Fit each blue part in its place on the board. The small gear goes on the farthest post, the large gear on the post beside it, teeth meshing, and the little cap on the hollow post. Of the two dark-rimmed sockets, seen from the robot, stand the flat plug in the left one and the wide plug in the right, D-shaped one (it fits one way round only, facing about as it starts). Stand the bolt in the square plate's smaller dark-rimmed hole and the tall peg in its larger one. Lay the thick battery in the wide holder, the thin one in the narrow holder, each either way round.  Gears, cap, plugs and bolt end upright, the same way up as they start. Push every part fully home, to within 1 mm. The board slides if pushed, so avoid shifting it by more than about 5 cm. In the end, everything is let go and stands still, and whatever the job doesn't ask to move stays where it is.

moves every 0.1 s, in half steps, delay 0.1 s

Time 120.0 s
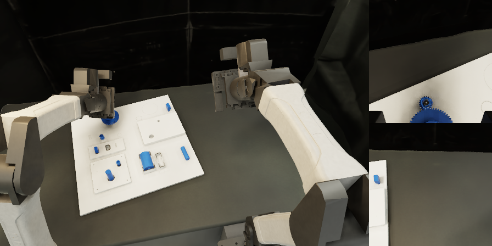C550 R536629377487570570598500518074 L436663398504570571600500494029

L497516494
L497512494
L499504499
hold
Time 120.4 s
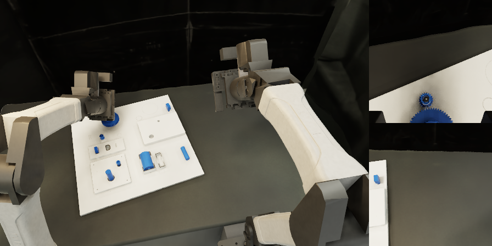C550 R536629377487570570598500518074 L435665397504570571600500494029

hold
hold
hold
L497506497
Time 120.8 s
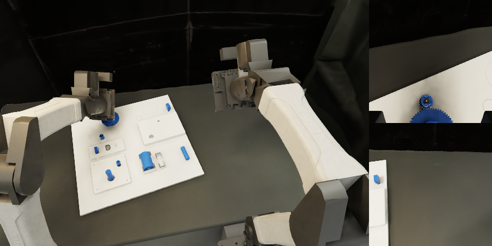C550 R536629377487570570598500518074 L435665398504570572600500494029

L494510497497498500490
L496512499
L497514500497500500490
L500514500
L501514501497500500490
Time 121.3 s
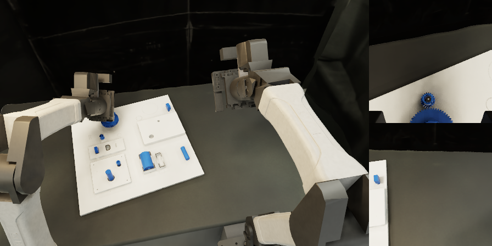C550 R536629377487570570598500518074 L435666398504570571600500494029

L501512501
L501514501
L501516501494500500490
L501516501
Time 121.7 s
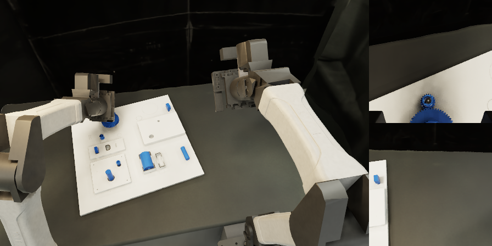C550 R536629377487570570598500518074 L435667398504570571600500494029

L503514503494500500490
L501510504
L501508501
L501508499494500500490
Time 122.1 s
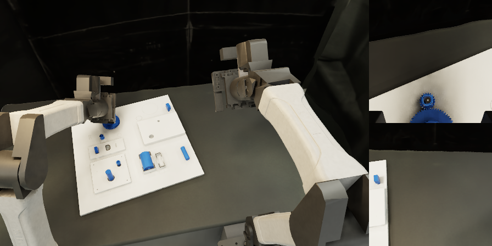C550 R536629377487570570598500518074 L435670398504571570600500494029

L501508499493500502490
L501510496493500502490
L501508496493500502490
L501508496493500502490
L501508496493500502490
L501508496493500502490
L501508496493500502490
L501508496493500502490
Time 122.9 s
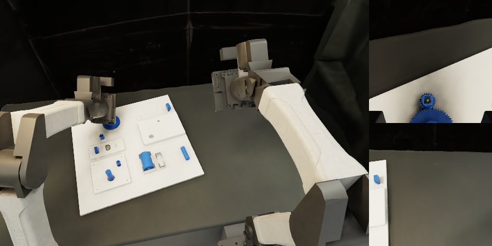C550 R536629377487570570598500518074 L435671399504571570600500494029

L500508494494500500490
L500508494
L501508496
L500508494
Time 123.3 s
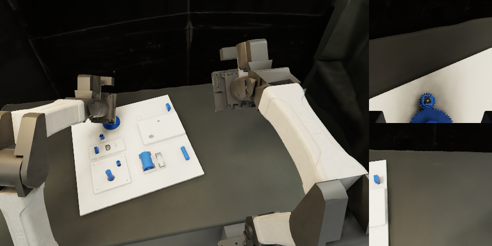C550 R536629377487570570598500518074 L435671399504572569600500494029

L500506494
L501506496
L501506496
L500502497
L500496497
L500496497497500500514
L500498497497500500514
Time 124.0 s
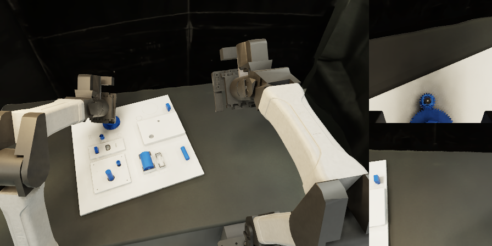C550 R536629377487570570598500518074 L435671399504573569600500494029

L500498497499500501513
L500490503
L500488503
L500488503
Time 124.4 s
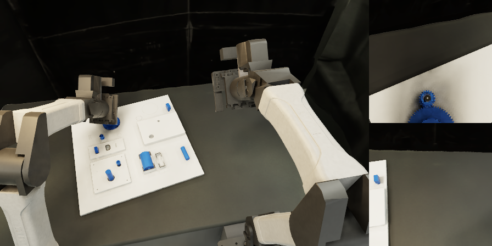C550 R536629377487570570598500518074 L435672398504574567600500494043

L500488503
L499488501
L497482503
L497474503506498500500
L499462504508498500500
L499450504511500500500
L496438496513500498500
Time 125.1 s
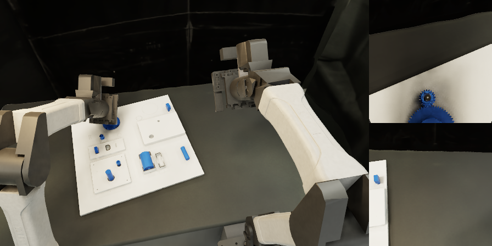C550 R536629377487570570598500518074 L435672398504574567600500494043

L491426489513500498500
L474408458514504500500
L455400429514508500500
L432408389508514500500
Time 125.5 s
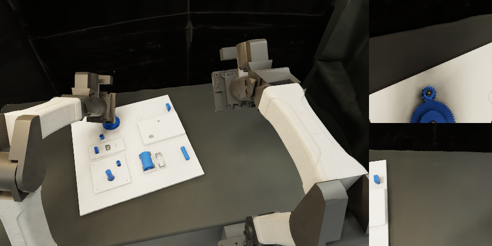C550 R536629377487570570598500518074 L433666394503574567600502493043

L422420371506518497500
L424434360503524497500
L434444355500528497500
L443450352500532497531
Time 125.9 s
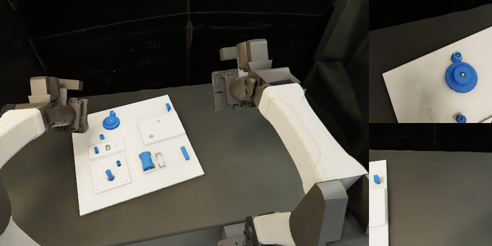C550 R536629377487570570598500518074 L417655374504574568600503491043

L447452351500532497531
L451458352499534496519
L457462358499534496500
L477474386500532494500
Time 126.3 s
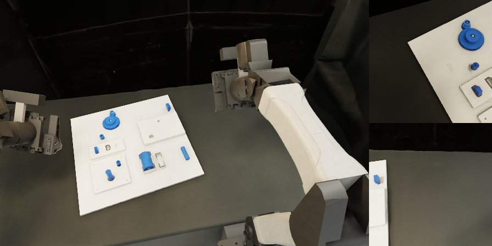C550 R536629377487570570598500518074 L404647354507575566599504485074

L497480414500530494500
L515482456506526494500
L521478484508520497500
L517472503514514500500
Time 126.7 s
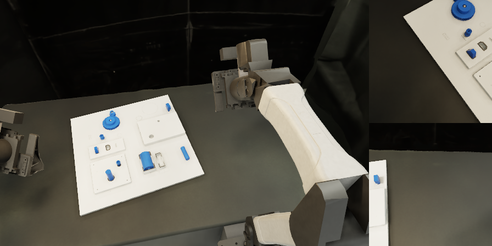C550 R536629377487570570598500518074 L398647338516579560597499475074

L510470510516508501500
L507468513517506503500
L504468513517504503500
L502472513516502501500
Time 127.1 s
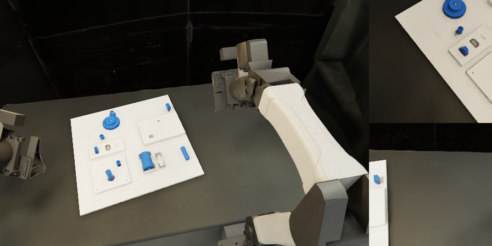C550 R536629377487570570598500518074 L400646337519578560596499471074

L499480510510500501500
L496490510507500501500
L494494509
L493496507
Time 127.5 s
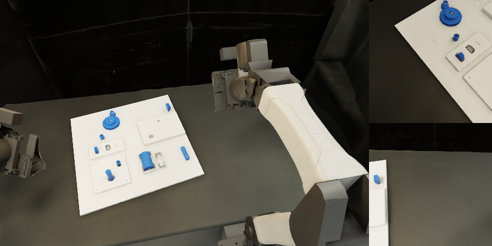C550 R536629377487570570598500518074 L401644337520575563595500470074

L493496507
L493496507
L494498506
L497498503
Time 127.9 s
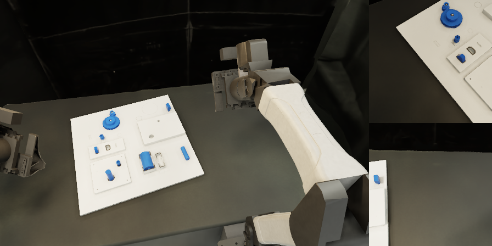C550 R536629377487570570598500518074 L401644338520575563595500470074

hold
hold
hold
R489514495491498497460
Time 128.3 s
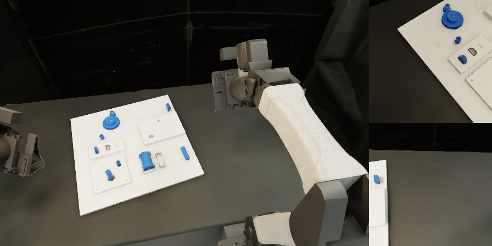C550 R536629377487570570598500518074 L400643338519574564595501470074

R476528488484496496460
R446564472466490489468
R423594459447486485489
R407616446435486481508
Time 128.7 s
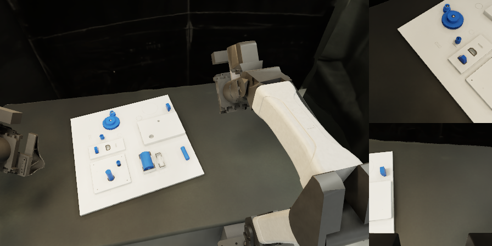C550 R530634375485576563597500524024 L400643338519574564595501470074

R407622441430488477500
R413616438432490476500
R417608439435492475500
R438580451449496481500
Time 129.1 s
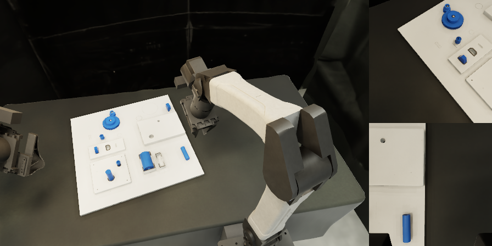C550 R513655367489595529593500536027 L400643338519574564595501470074

R454554461460498486500
R478522473479502493500
R488502486487502499500
R491496489493502502500
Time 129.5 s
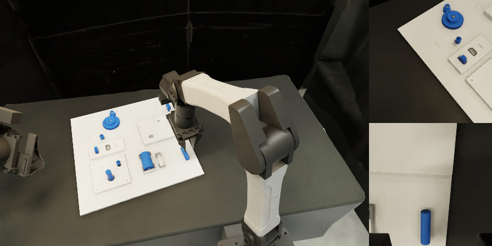C550 R506664362497599512592498539027 L400643338519574564595501470074

R491496492494502500500
R491498494
R491498494
R491500494
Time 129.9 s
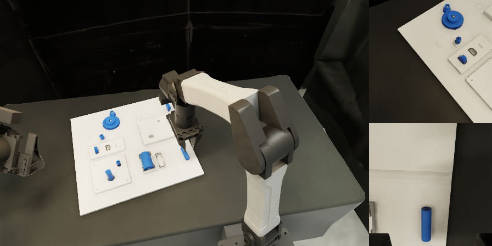C550 R506663362497599511592499539027 L400643338519574564595501470074

R494504494
R499504496
hold
hold
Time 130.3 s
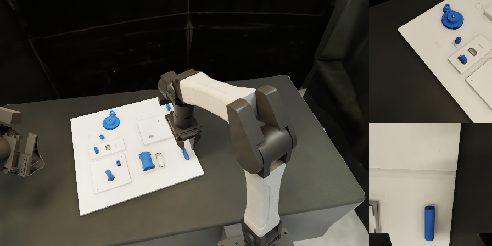C550 R506664361497600509592499538027 L400643338519574564595501470074

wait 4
R499512507
R496522513501502501500
R495540520
R492556528
R490556527504502504500
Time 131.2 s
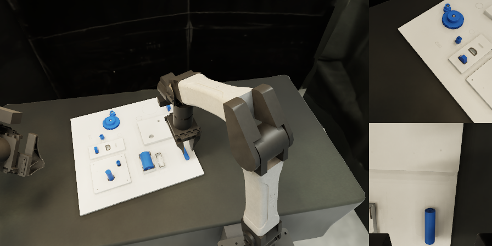C550 R505666361498600507592499538027 L400643338519574564595501470074

R493552521504502504500
R497540514
R500532511
R503524508
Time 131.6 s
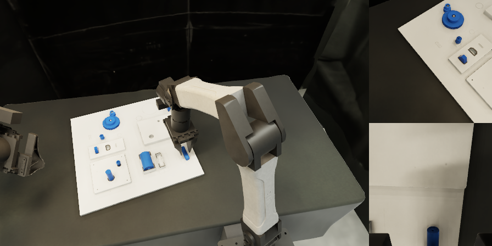C550 R503672364497600508592500538027 L400643338519574564595501470074

R506520506
R509518503
R508518500
R508518500
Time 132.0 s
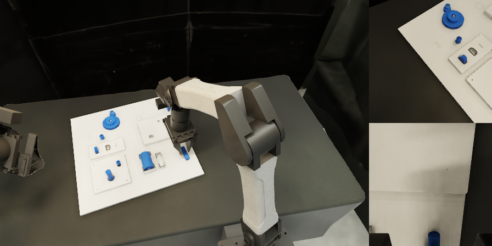C550 R503672365496599509592500538027 L400643338519574564595501470074

R508514500
R504508504
R501504504
hold
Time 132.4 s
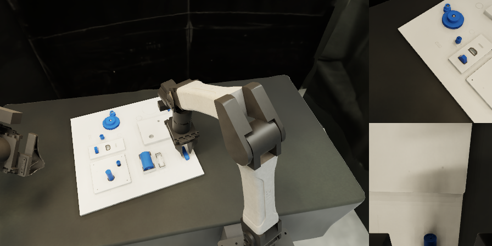C550 R504674365496600509593500537027 L400643338519574564595501470074

hold
hold
hold
R500500497500498500473
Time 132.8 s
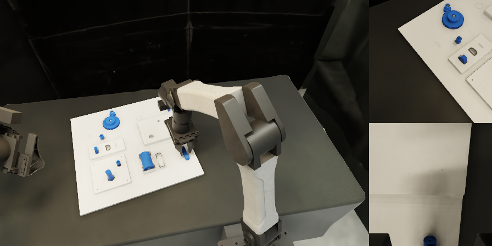C550 R504675365496599510593500537027 L400643338519574564595501470074

R500500497500498500473
R501500499500500500487
R501498499500500500489
R500498500500500500489
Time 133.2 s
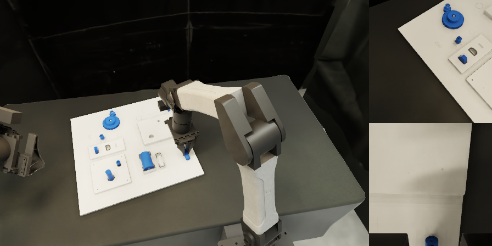C550 R504675365496599509593500537012 L400643338519574564595501470074

R500498500500500500489
R500488500
R499478499
R490446496497500500490
R483414492496500499490
R456396482490502496490
R436398466483504495490
R419446443473504490490
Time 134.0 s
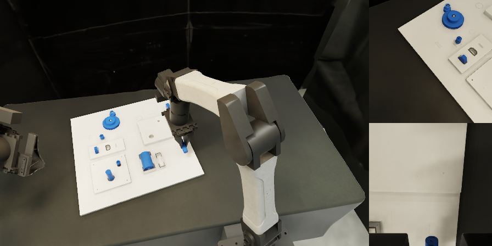C550 R500664367495599510593501537012 L400643338519574564595501470074

R417498428464506485490
R441536434466508484490
R460546452474508486490
R477530472487508493490
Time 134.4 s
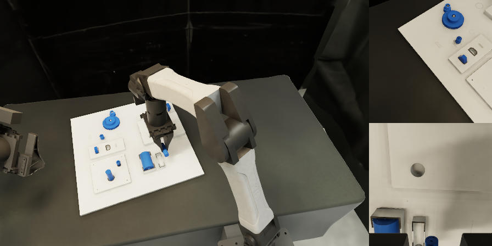C550 R486665360500600497592501538012 L400643338519574564595501470074

R481514488496508499490
R487502496500506500490
R489502495
R490502496
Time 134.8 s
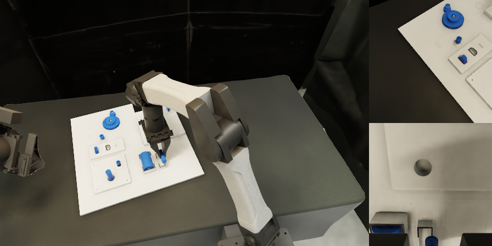C550 R485669358502600493593501536012 L400643338519574564595501470074

R490502496
R490502496
R490502496
R490502496
R490502496
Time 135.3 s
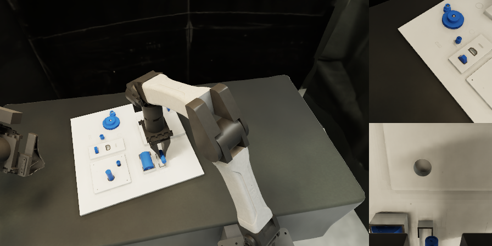C550 R485669358502600493594500535012 L400643338519574564595501470074

R493498499
R496496501
R497496503
R497496503
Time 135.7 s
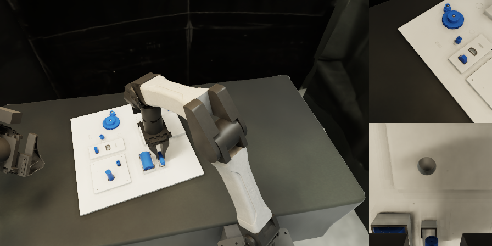C550 R484670357503600493594500535012 L400643338519574564595501470074

R497496503
R499496504
R499496504
R497496503
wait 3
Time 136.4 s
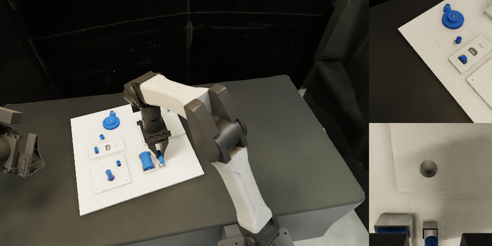C550 R484669358502600494594501534012 L400643338519574564595501470074

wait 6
R500508497
R499514496496500499490
R500518497
R499518499
R497512500
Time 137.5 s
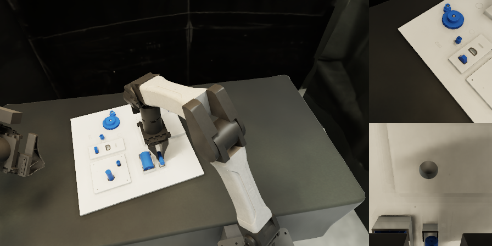C550 R484670358502600492594500534012 L400643338519574564595501470074

R499510501
R499508501
R499508501
R499508501
R499508501
R499508501
R500506500
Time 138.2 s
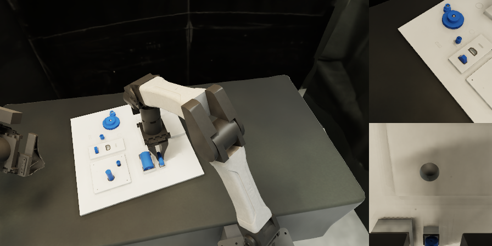C550 R483671358502600492594501534012 L400643338519574564595501470074

R501506499
R503504497
hold
hold
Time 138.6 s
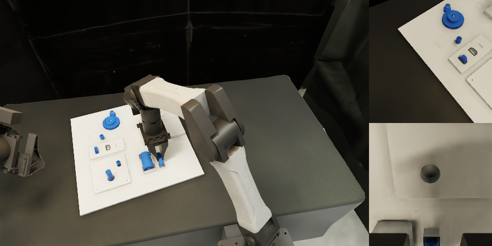C550 R483672358502600492594501534012 L400643338519574564595501470074

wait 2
R499498504
R496498510
R495498514
R493496518
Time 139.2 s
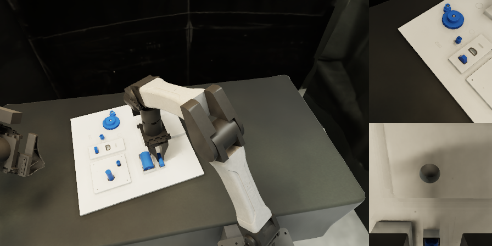C550 R483673357503600491594501534012 L400643338519574564595501470074

R492494520506500503490
R492490517509498503490
R490490519511500505490
R492490520514500505490
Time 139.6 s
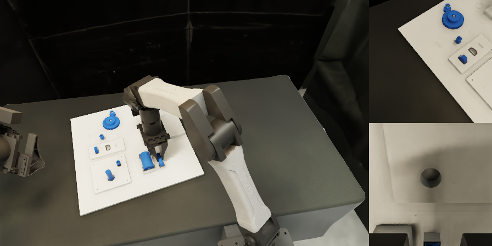C550 R483673358503600491594500534012 L400643338519574564595501470074

R493492521516500507490
R493492521520500508490
R493494521523500508490
R493494521523500508490
R492494520521500507490
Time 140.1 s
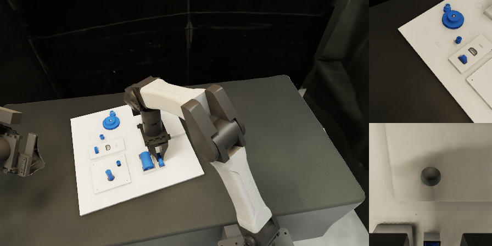C550 R483673358501600493594501534012 L400643338519574564595501470074

R492496520523500505490
R495496517523500505490
R495498514523500505490
R496498510521500504490
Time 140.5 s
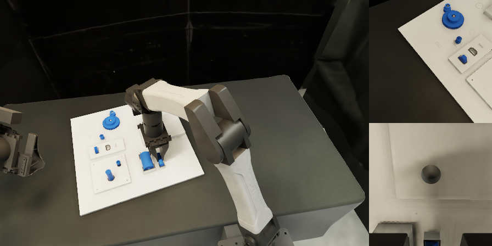C550 R483673358498600499594502535012 L400643338519574564595501470074

R497498509517502503490
R497498509516502501490
R497498509511502500490
R497498509510502498490
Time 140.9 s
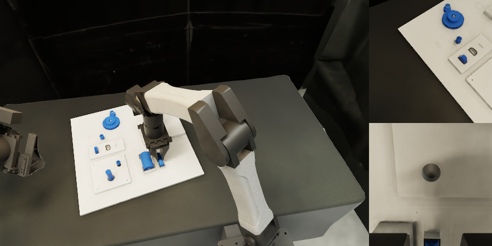C550 R483673358496600503594503535012 L400643338519574564595501470074

R499498507510500498490
R499498507508500500490
R499498507508502500490
R497498509508502500490
R499498507508502500490
R499498507508500500490
R497498509508500500490
R499498507507500498490
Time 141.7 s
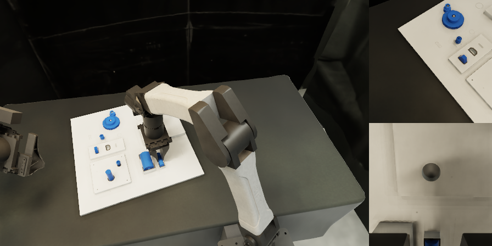C550 R483673358496600505594502535012 L400643338519574564595501470074

R499498507
R499498507
R499498507
R497498506
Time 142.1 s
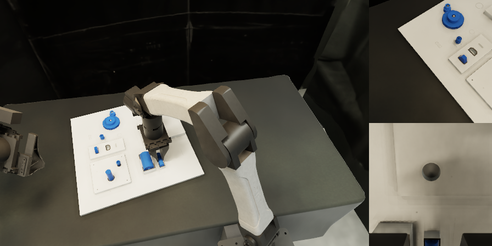C550 R483673358497600506594500535012 L400643338519574564595501470074

R497498506
R499498504
R499500501
R499500501501500501514
R499500501501500501510
R499500501501500501509
R506500503
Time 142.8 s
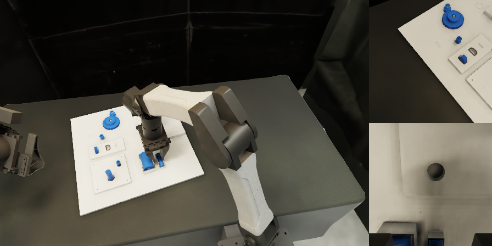C550 R482673358497600507594501535023 L400643338519574564595501470074

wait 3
R500492500
R500486500501500504500
R500472500504500507500
R500460500506500508500
R502450507506500508500
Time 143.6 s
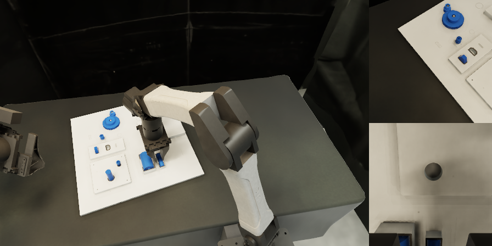C550 R482673358496599509594500535020 L400643338519574564595501470074

R507440510504498507500
R518432539513498507500
R522424569520496508500
R523428611534494514500
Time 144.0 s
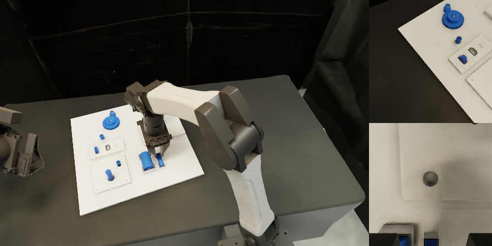C550 R483670362493599513594502535020 L400643338519574564595501470074

R523436643545490516500
R525448658554488519508
R522454667557486519508
R517456664557486519500
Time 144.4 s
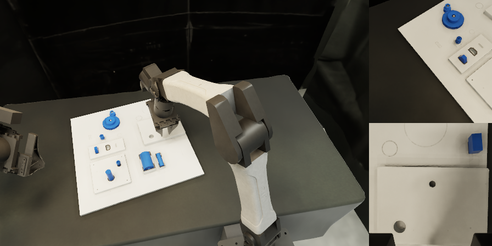C550 R487666383484593533593503537026 L400643338519574564595501470074

R516464655553484518500
R510476619541486512500
R504492585528486508500
R495510540511486503500
